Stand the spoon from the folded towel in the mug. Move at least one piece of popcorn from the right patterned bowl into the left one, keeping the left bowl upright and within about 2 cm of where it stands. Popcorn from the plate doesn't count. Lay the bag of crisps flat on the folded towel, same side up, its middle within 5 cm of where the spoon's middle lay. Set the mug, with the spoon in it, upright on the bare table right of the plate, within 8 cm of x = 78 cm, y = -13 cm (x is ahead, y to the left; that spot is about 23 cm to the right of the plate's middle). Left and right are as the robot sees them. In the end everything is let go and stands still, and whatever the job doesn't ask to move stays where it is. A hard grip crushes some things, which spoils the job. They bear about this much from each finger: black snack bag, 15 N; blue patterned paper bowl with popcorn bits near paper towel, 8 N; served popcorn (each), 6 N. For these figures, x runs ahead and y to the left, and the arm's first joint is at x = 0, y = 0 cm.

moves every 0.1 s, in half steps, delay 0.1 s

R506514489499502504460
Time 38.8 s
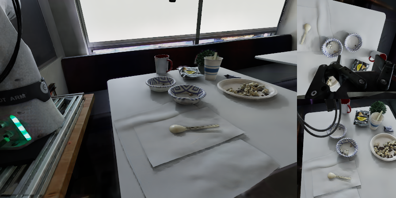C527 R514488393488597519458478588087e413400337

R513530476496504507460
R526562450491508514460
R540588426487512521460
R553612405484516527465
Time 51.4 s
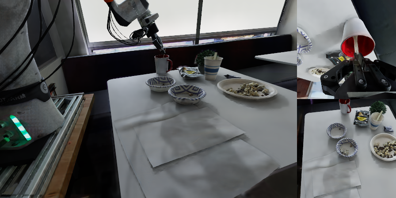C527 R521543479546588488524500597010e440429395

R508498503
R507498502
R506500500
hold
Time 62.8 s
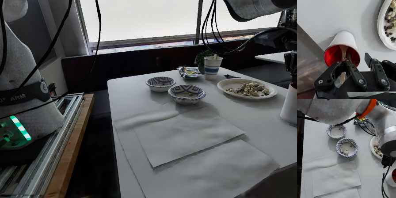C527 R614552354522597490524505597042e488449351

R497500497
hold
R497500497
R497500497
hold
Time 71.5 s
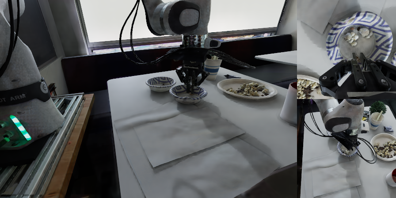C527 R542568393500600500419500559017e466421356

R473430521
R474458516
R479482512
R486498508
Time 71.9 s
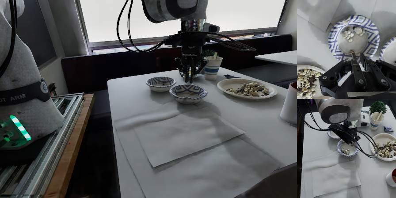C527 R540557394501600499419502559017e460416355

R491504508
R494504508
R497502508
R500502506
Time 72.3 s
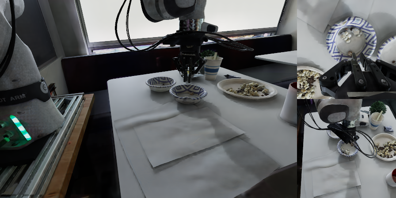C527 R538557395500600499420501559017e459415355

R503502503
R503502500
R504502499
R504502499
R504502499
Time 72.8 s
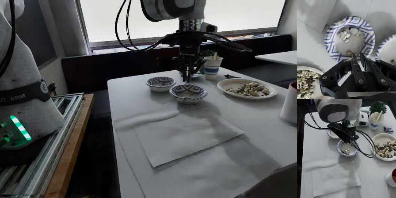C527 R538557395500600500420500560017e459415355

R506502500
R504502501
R503502503
R503502503
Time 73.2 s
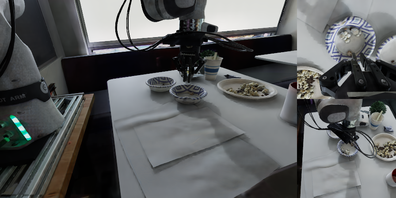C527 R538557395500600500419500559017e459415354

R503502503
R504502501
R504502501
hold
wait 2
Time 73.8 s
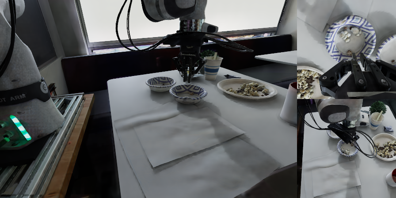C527 R538557395500600500419500559017e459416354

hold
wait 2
R509512495500502500507
R520526492500504500507
R524546491500504500505
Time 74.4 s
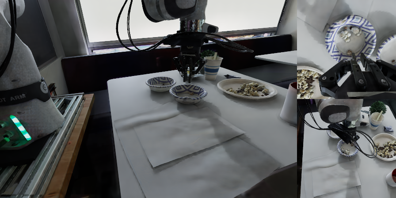C527 R539558395500600500419499559022e460416355

R527562491
R521564493
R518560496
R516546499
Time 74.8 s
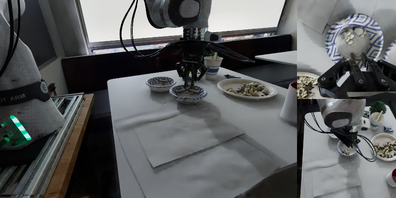C527 R540565394498600500421498561025e465420355

R514532500
R514522500499500493500
R513518499499500493500
R511512497499500493500
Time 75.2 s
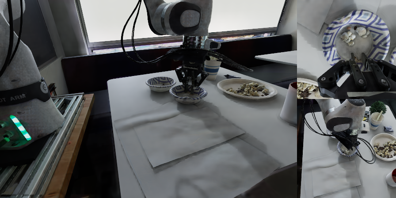C527 R541570394497600501421497561025e468423356

R511508497497500494500
R511504497497498494500
R511502497497498494500
R509502497497498494500
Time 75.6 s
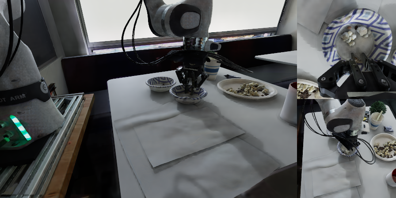C527 R541571394497600501421497561025e469424356

R507504496497498494500
R506504497
R503504500
hold
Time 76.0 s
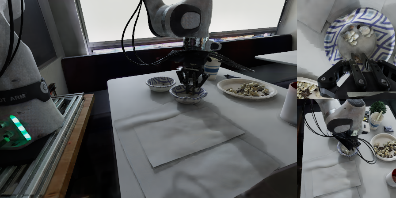C527 R542571394499600500420499560025e469424357

hold
hold
hold
R497498497
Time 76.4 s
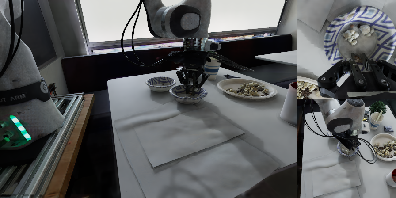C527 R542572394500600500420500560025e469424357

R497498497
R497498497
R496498499
R496498499
R497498500500500500493
R499498499500500500493
R499496499500500500495
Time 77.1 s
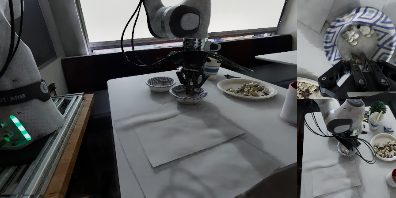C527 R542572394500600500420500561020e469424357

hold
hold
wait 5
R500480500
R500464500
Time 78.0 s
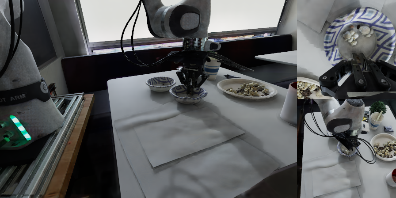C527 R542571394500600500420500561017e468423357

R494436503
R486416505
R477420511
R469432516
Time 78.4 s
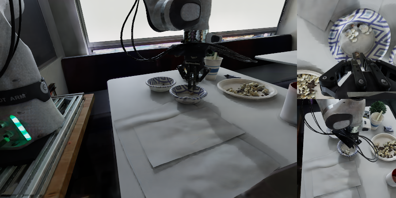C527 R543564394502600500420502560017e465420356

R470458515
R474482511503502506500
R481496510503502506500
R486502508503502506500
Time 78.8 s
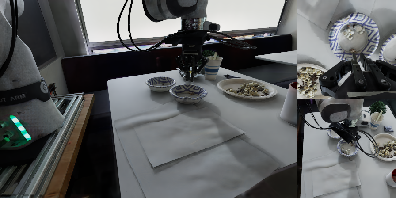C527 R541556395502600499420502560017e459416355

R490502510503502506500
R493502510
R494500508
R497500506
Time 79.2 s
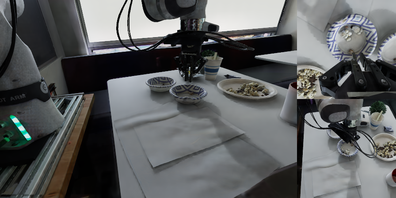C527 R539557395501600500421501561017e459416355

hold
R504500501
R506498500
R507498499
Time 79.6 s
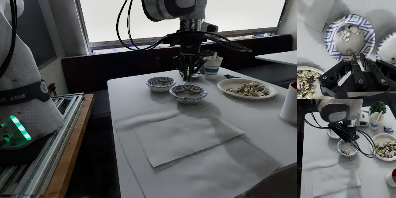C527 R539557396500600500421500561017e459416355

R507500499
R504500499
hold
hold
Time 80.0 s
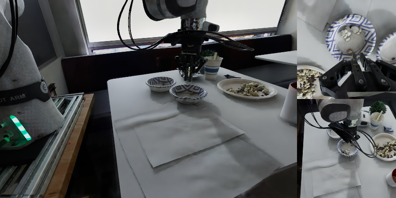C527 R539556396500600501421500561017e459416355

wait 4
R510520496500502500507
R519534490500504500507
R521554491500504500505
R524570493
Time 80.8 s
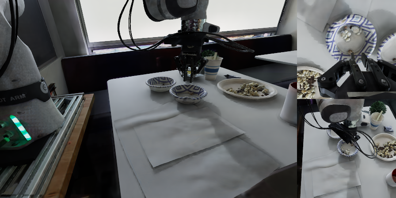C527 R539558395499600500421499561025e461417355

R523570498
R520564500
R518548499
R518536499
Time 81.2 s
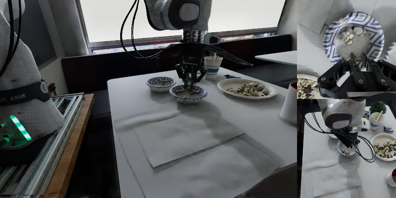C527 R540567395497600501422497562025e466421356

R517526498497500494500
R516522499497500494500
R514518497497498494500
R514514497499498493500
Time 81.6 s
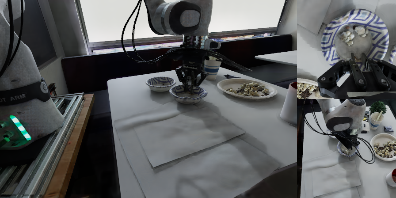C527 R541570395497600501422497563025e468423357

R514510497499498493500
R514508497499498493500
R513508496497498494500
R513508496497498494500
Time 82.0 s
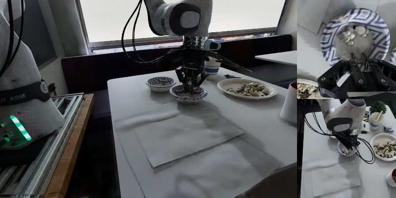C527 R541570395497600501422497563025e468423357

R510508496497498494500
R506506500
R503504503
hold
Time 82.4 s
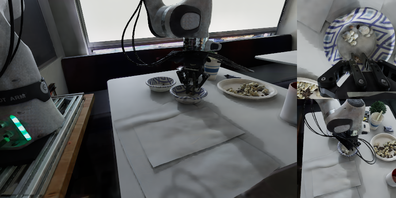C527 R542571394499600501421499561025e469424357

hold
hold
hold
hold
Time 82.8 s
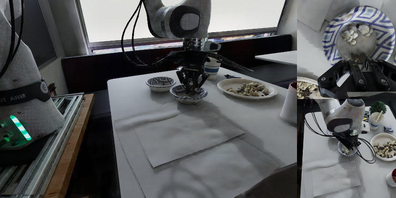C527 R542572395500600500421500561025e469424358

hold
hold
R499498499500500500493
R499498499500500500493
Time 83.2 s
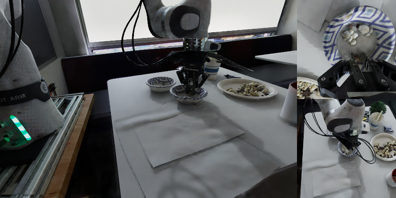C527 R543572395500600500421500562024e469424358

R499498499500500500495
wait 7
R499480499
R499462499
R494434503
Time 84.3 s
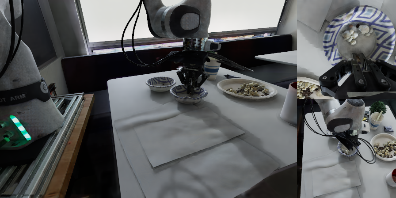C527 R543571395500600500421500562017e468424358

R486410505
R473414509
R463426513
R460454511
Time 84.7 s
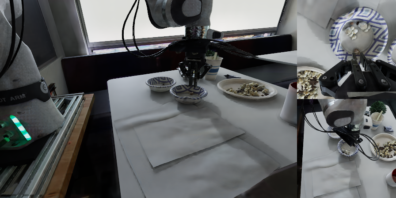C527 R544561395502600500421502562017e464420356

R463478508
R470492504500502506500
R474498502500502506500
R479498504
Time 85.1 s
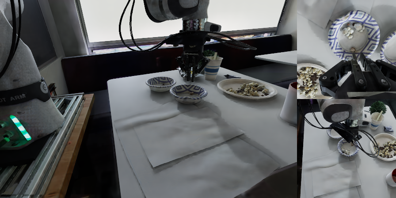C527 R542557396502600500421502562017e461417356

R482498504
R483496505
R487494504
R491494503
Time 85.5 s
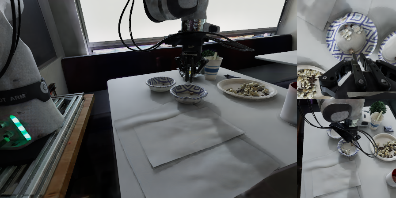C527 R540557396500600499422501562017e460417356

R497496500
hold
hold
hold
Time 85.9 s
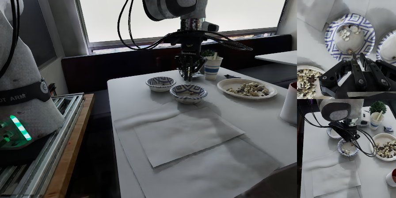C527 R539557397500600500422500562017e460416356

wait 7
R510518493499496496506
R520534486496494493506
R523554483495492491500
R524572485495492491500
R519572493496494493500
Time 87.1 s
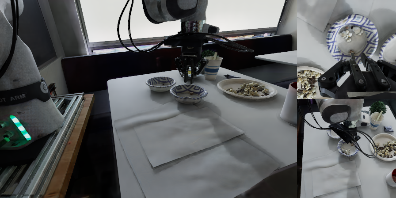C527 R540559395501600498421502561024e461417356

R516566502497496494500
R515550505497498494500
R517536506497498494500
R520528506497498494500
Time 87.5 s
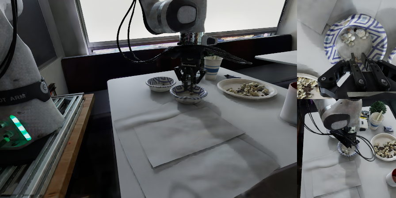C527 R540568393501600498420503560024e465421358

R521524507499500493500
R521520507
R521516507
R520512506
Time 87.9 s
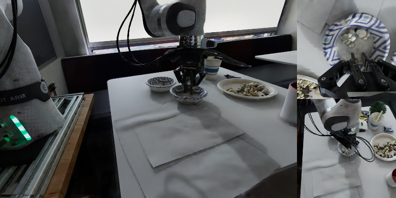C527 R540570394502600498419503559024e466422358

R520510506
R520510506
R518510507
R515510507
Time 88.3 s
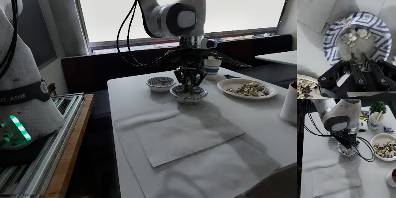C527 R541570394503600498419504559024e467422358

R510508504
R506506503
hold
hold
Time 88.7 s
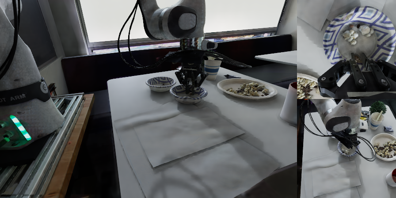C527 R542572395505600497420505559024e468423359

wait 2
R499496499
R499496499
R499496499
R499496499
R499498499
R499496499
R499498499500500503493
R499498499500500503493
R499498499500500503495
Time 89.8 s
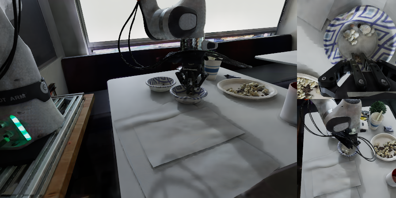C527 R543572395505600497420506559019e468424360

R496498499
R496498499
R496498499
hold
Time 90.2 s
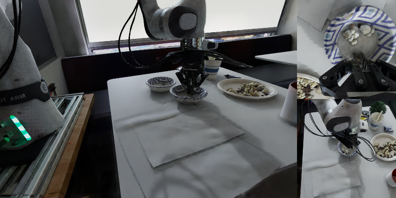C527 R543572394504600497420505560016e468424360

hold
hold
R497498503
R496486501
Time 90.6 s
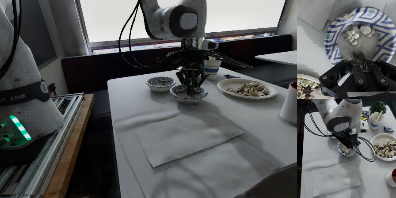C527 R543572394504600496420505560016e468424359

R496474499
R494466494
R492462491
R490472493
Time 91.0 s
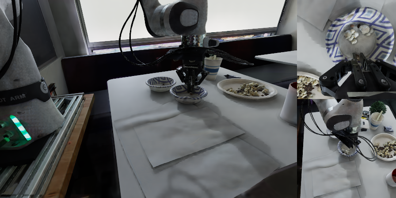C527 R543569394503600497420505560016e467422359

R487484493
R486494494
R486500494
R487502496
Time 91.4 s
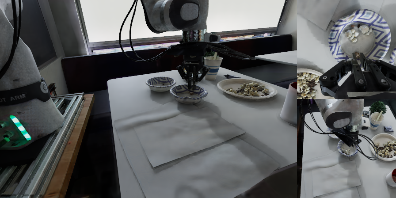C527 R543566394503600497420505560016e465421358

R490502496
R496500499
hold
hold
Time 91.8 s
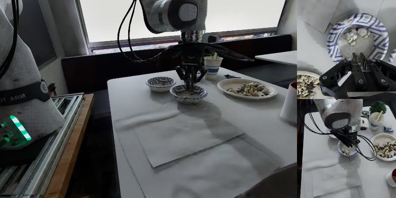C527 R541566393503600496420504559016e465420358

R504500501
R504500501
hold
hold
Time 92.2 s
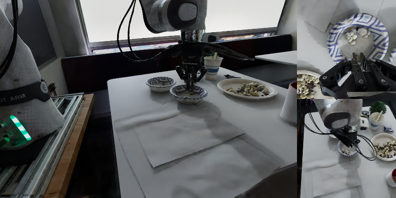C527 R542566393503600497420504559016e464420357

hold
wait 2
R503514506499500499505
R507526510499500496505
R507532510
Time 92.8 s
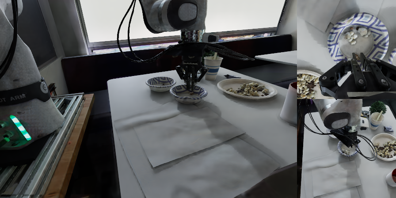C527 R542566393504600497420505559020e464420357

R505536509
R507536504
R508532503
R510526502
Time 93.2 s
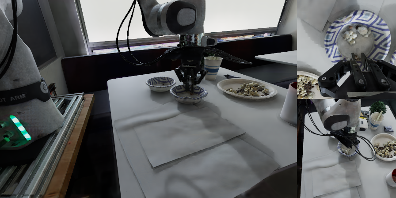C527 R541569394504600498419505559022e466421358

R510520502494500497500
R511514500494500497500
R513512502494500497500
R511512500494502497500
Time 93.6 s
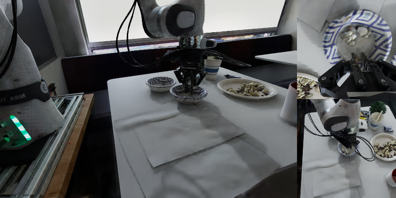C527 R541570394504600498419504559022e466422359

R513512499494502497500
R513512502
R511510503
R508506503
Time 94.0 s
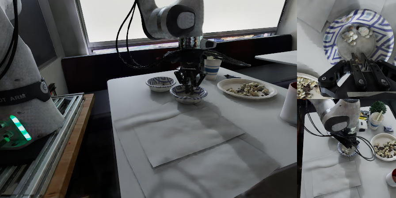C527 R542571394505600496419506559022e467423359

R507502502
hold
hold
hold
